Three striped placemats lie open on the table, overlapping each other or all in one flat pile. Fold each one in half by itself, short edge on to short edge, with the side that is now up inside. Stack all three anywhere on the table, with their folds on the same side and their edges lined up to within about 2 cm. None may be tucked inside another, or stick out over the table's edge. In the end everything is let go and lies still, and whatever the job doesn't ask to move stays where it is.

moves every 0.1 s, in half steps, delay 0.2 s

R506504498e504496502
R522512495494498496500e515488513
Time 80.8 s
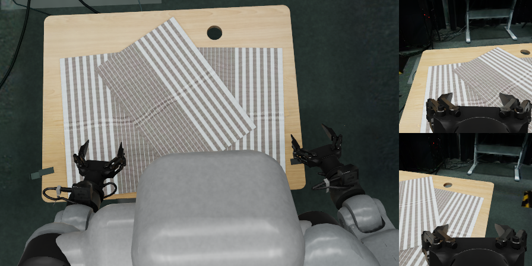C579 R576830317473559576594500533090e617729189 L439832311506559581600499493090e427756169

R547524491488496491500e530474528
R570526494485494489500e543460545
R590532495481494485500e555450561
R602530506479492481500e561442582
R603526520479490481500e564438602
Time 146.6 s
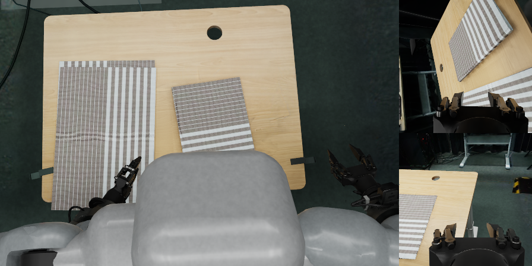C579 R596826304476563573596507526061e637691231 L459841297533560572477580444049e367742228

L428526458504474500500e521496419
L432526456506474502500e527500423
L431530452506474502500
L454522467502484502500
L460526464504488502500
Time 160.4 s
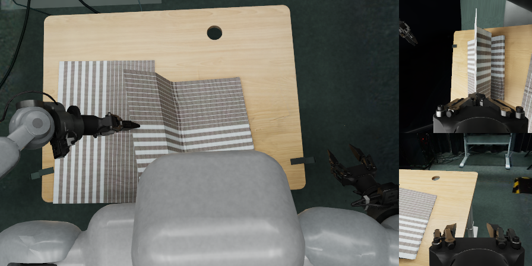C579 R596826304476563573596507526061e637691231 L465816318574566512435575489002e362730240

L476568503497500518498
L482546505497498512498
L498518508495498522498
L505506510494498536498
L543472511496500536498
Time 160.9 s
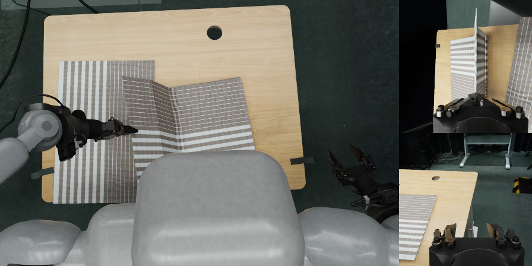C579 R596826304476563573596507526061e637691231 L461830317565575511426566486002e364735244

L556460509494502536498
L542468506497502520498e523526555
L520484505e507502524
L494502500
L496502500
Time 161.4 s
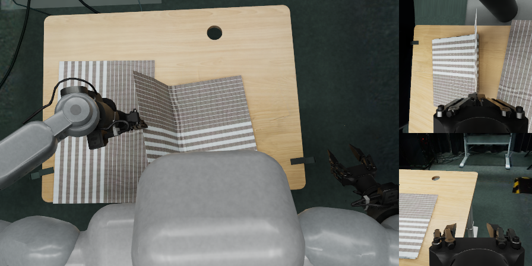C579 R596826304476563573596507526061e637691231 L468826319543590507412544483002e369743255

L496502500
hold
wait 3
L526490506499500512540
L551478511497500524540
L577462513497504522540
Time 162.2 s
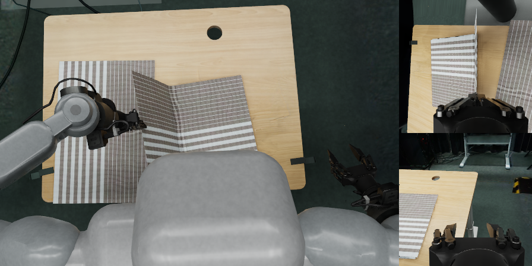C579 R596826304476563573596507526061e637691231 L467826319540591507410541482006e370744257

L571472512497504520520
L573482514497502516508
L573490516497500518500e580510603
L543496515497498512500e547484581
L541502518500500508500
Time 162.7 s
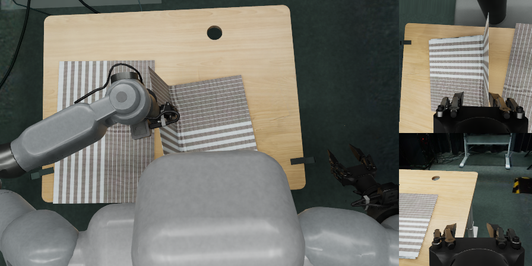C579 R596826304476563573596507526061e637691231 L482820321524597503405524483048e386756275

L551512519499498510500
L573512518499500510500e578492575
L543510515500500506500e545470561
L537516520
L549526519500498504500
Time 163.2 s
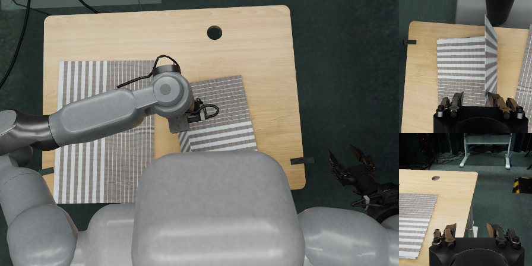C579 R596826304476563573596507526061e637691231 L498820323516599502403516482048e402755293

L565532518e569486550
L537524514e539468544
L523532519
L535548518
L545558513e549498521
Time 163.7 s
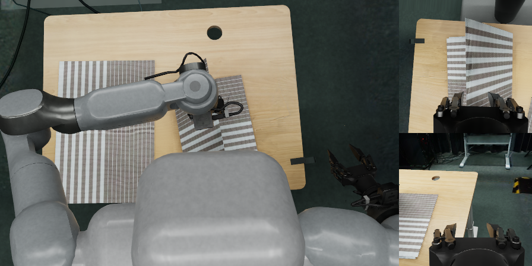C579 R596826304476563573596507526061e637691231 L511825326515599502403515482048e414751304

L541562512498498498500e543496519
L537560520
L525548517502498500500
L527552510502498498500
L531562512500498496500
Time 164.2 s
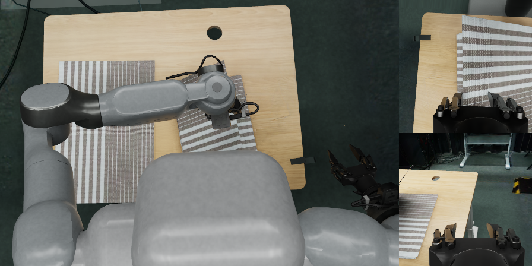C579 R596826304476563573596507526061e637691231 L523837329517599502403517483048e424752307

L524554507
L512556509500498498500
L513564511
L508574506500498498500
L510574507
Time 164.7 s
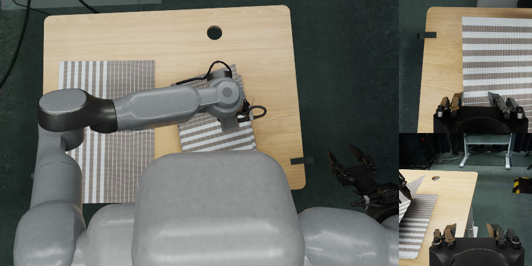C579 R596826304476563573596507526061e637691231 L531849330522598503404522483048e431757305

L521556511503498490500
L543534513503498480500
L519478511503498476500
L494430508506498474500
L466408498508496470500e384494467
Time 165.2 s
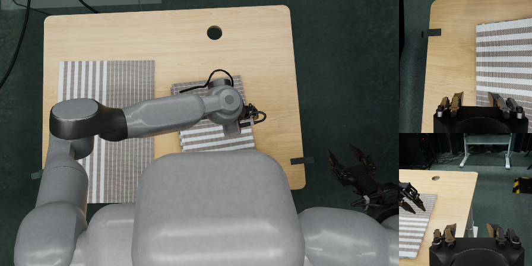C579 R596826304476563573596507526061e637691231 L538860331532594505407533483048e432762301

L457412483508496466500e373496448
L442448473504488474500
L440470470503482482500
L442480467503482484500
L461488476503488490500
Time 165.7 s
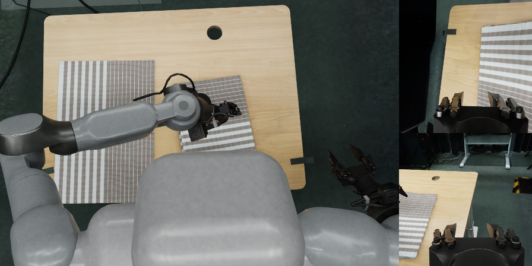C579 R596826304476563573596507526061e637691231 L528845331551585512417552479048e408760293

L461490478502486492500
L451486475505480490500
L432494468502476492500
L467492476500488494500
L465492480502486494500e467498450
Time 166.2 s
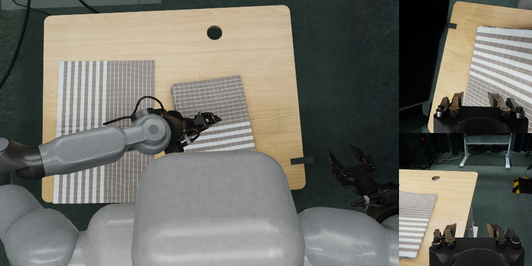C579 R596826304476563573596507526061e637691231 L512843325555579525428561467048e391759278

L449488479505480490500e456492433
L432498464502476492500
L438494468504476492500
L440492466504476492500
L438496466504476494500
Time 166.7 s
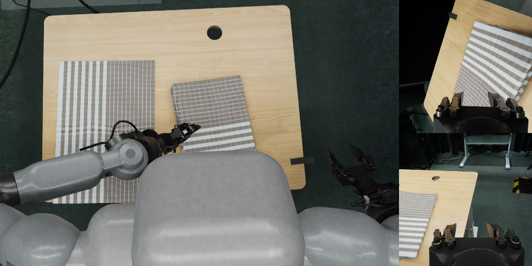C579 R596826304476563573596507526061e637691231 L499842320555575536437566458048e381756265

L440496464506476492500
L440496464506474492500
L436500462504476494500e476480428
L440500462504476494500e482482429
L434502464506474494500
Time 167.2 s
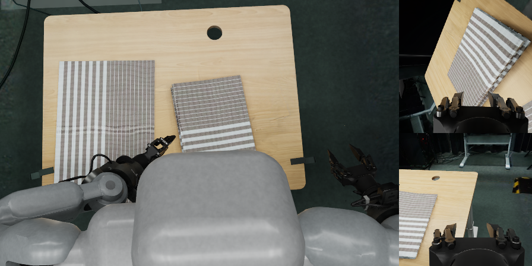C579 R596826304476563573596507526061e637691231 L483841312549569552452572449048e372750250

L440502464506476494500
L436508464506474496500
L436512466506474496500e498490440
L434520464504476498500e500492438
L426524468504474500500
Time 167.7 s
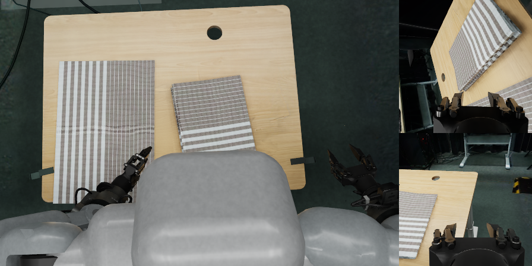C579 R596826304476563573596507526061e637691231 L468840304540563567469578445048e368745236

L426526466504472500500
L428528464504472500500
L428530462504474500500
L428532460506474502500
L428534456506474502500e531504424
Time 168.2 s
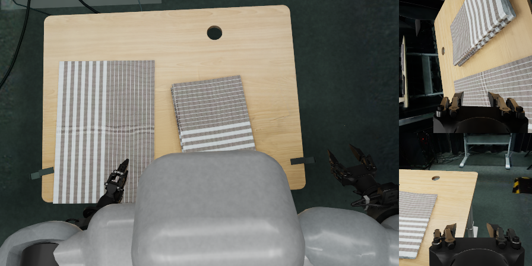C579 R596826304476563573596507526061e637691231 L452843296525558578484582444048e370744218

L454526469502484502500
L456528467502486502500
L452530463508482500500
L443544443508480502500e553512419
L458534459504486504500e546506431
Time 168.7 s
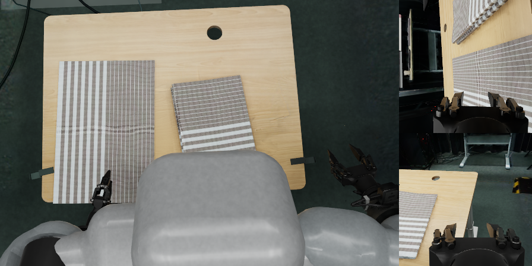C579 R596826304476563573596507526061e637691231 L440847289511553584495585447048e375744204

L467536454506492504500
L479540449514496501500
L480554433512496503500e565528448
L481544449508498504500e555518457
L480538461506498504500
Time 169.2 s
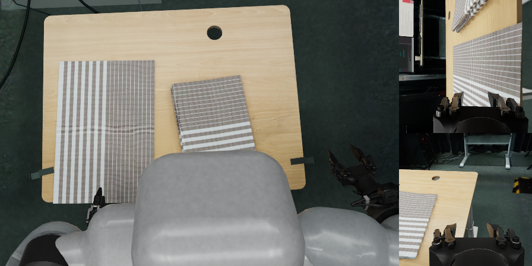C579 R596826304476563573596507526061e637691231 L433853278503544590502590456048e386748190

L486534467508498502500
L492534467506500502500
L494530474506500504500
L493526478e535518488
L497522480502500500500e531514488
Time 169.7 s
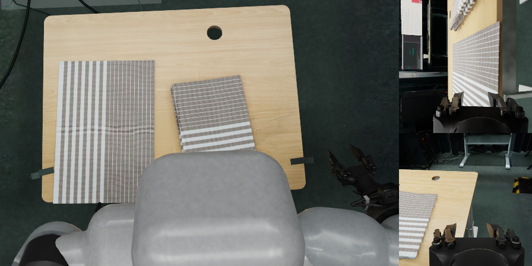C579 R596826304476563573596507526061e637691231 L431861268501536593501593464048e398754183

L489518483502500502500
L493518484502500502500
L495516488504500502500
L497516486
L495516488
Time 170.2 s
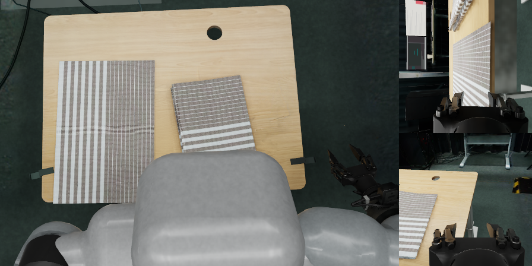C579 R596826304476563573596507526061e637691231 L431865265501533594501594467048e403756181

L496510492
L498506496
L498504496
L498506496
L498506496
hold
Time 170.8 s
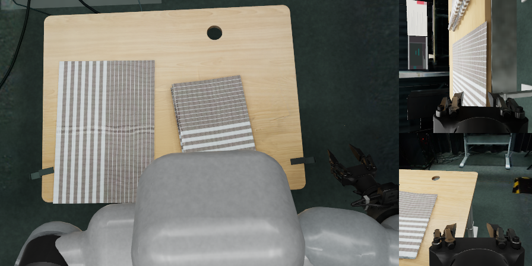C579 R596826304476563573596507526061e637691231 L431866264501532595501595468048e405758181

hold
hold
L503520510504500500483
L505542522506498500483
L502542532506498500488
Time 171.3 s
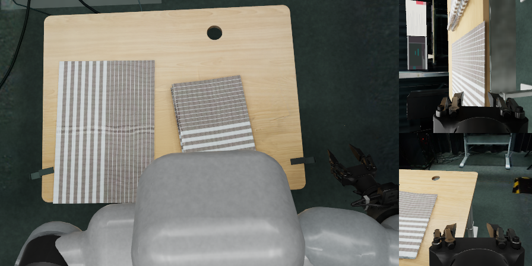C579 R596826304476563573596507526061e637691231 L431867263501531595500595469047e405759182

L498530536
L496516538504500502500
L498508538
L499492524
L499478514
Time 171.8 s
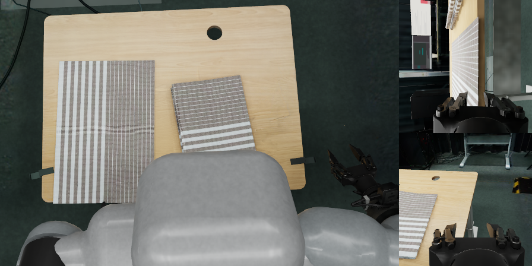C579 R596826304476563573596507526061e637691231 L432874272500527596500596473033e411767187

L501462514
L503454520
L500456530506500498500
L502462540506500496500
L500476530
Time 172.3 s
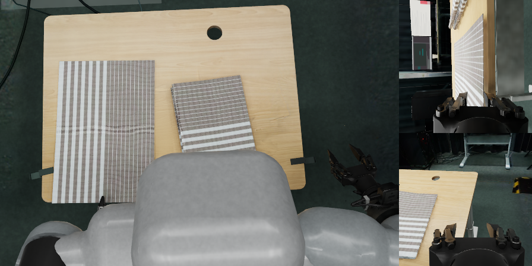C579 R596826304476563573596507526061e637691231 L432869275500527596499596473033e407765187

L499484518
L500492508
L500494506
L500494506
L498496504
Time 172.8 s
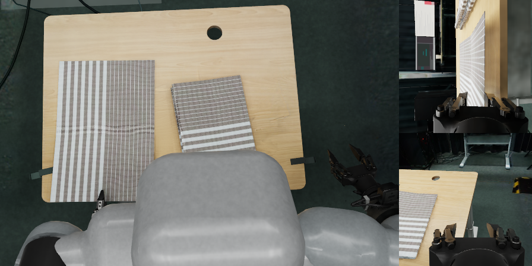C579 R596826304476563573596507526061e637691231 L432866279501526597500597474033e405764187

L498496504
hold
Le508502494
Le508502494
hold
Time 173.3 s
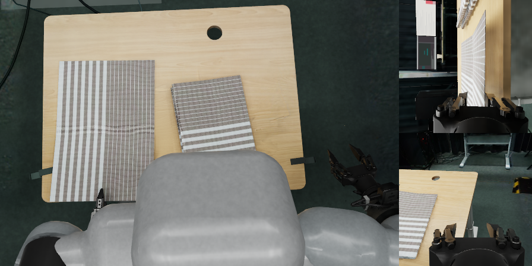C579 R596826304476563573596507526061e637691231 L431865280501525597501597475033e405763187

hold
hold
hold
L502496500500500500467
L502492502500500500467
L500490504500500500478
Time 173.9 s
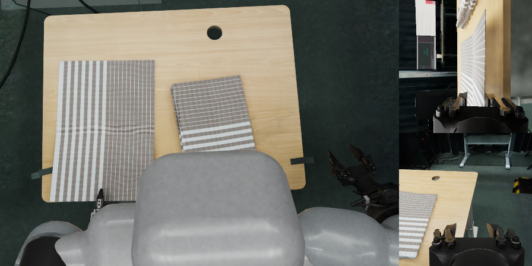C579 R596826304476563573596507526061e637691231 L431865280500525597501597475033e406763186

L498490506
L496454526
L497418546502500502500
L498394560e461454484
L502394562e469456484
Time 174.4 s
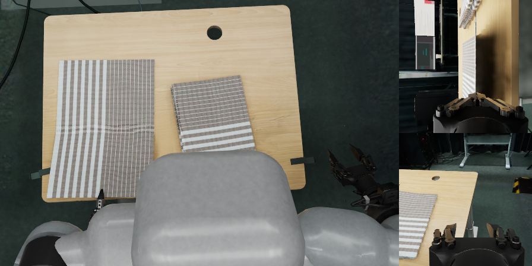C579 R596826304476563573596507526061e637691231 L431859283500526596500596474002e402760185

L500394562504498498498
L500394564506500498498
L502396564
L500398566e486470491
L502398568506500498498e499478484
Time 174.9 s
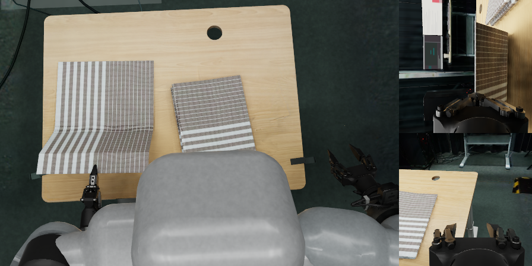C579 R596826304476563573596507526061e637691231 L431837296500525597500597475002e393750183

L500398568506498498498
L500400570506498500498
L502396572506500500498e502496496
L500396570506500500498e513502489
L494394566508498500498
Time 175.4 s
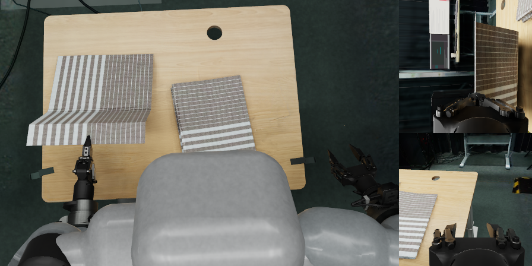C579 R596826304476563573596507526061e637691231 L432812314500523597500597477002e388744184

L494394564508502500498
L494392566506506500498e498504504
L490390564506510500498e504502498
L483388559508510500498
L481392555508512500498
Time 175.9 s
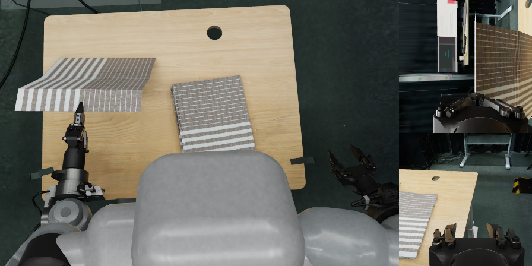C579 R596826304476563573596507526061e637691231 L431789329503521598500598479002e387744185

L483390555508514500498
L488430533506508502498e487494511
L495470512e502504500
L498496502
L500496502
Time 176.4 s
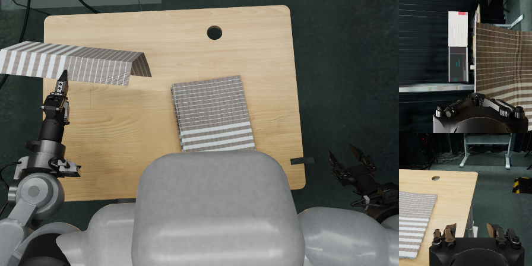C579 R596826304476563573596507526061e637691231 L428768340512517598499599483002e383741188

L500496502
L500496502
hold
hold
hold
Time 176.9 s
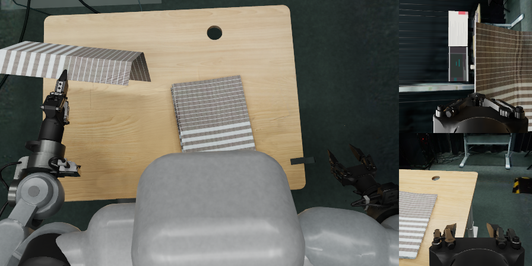C579 R596826304476563573596507526061e637691231 L427768340511516598499599484002e383741188

hold
hold
L530500500500516500498
L560500502500532500498
L566504500500538500498
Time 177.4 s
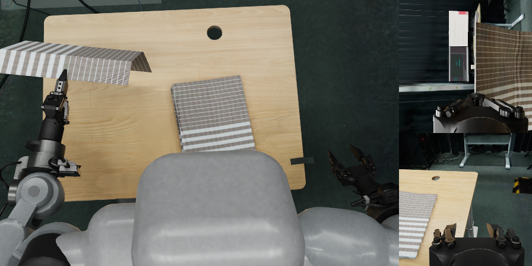C579 R596826304476563573596507526061e637691231 L427767340511516598498599484002e383741188

L560512500500536502498
L530512502500520502498
L532512500500520502498
L552512497498530500498
L536512500498520500498
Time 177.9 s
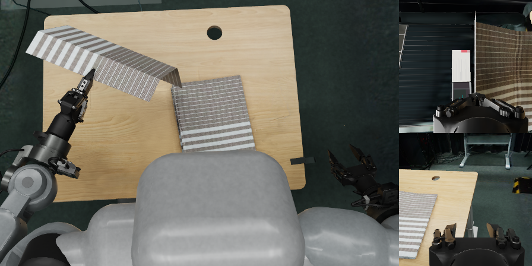C579 R596826304476563573596507526061e637691231 L446766340541514590494599487002e376737195

L534512500500520502498
L554512495498528502498
L538510500498522502498
L540510500500522500498
L554512497500528500498
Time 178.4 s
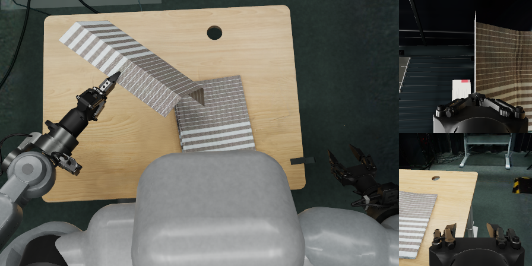C579 R596826304476563573596507526061e637691231 L460766338561514578491599489002e370735206

L540512500498522502498
L540512498498522502498
L555512491498530500498
L536510496500520500498
L534512496500520500498
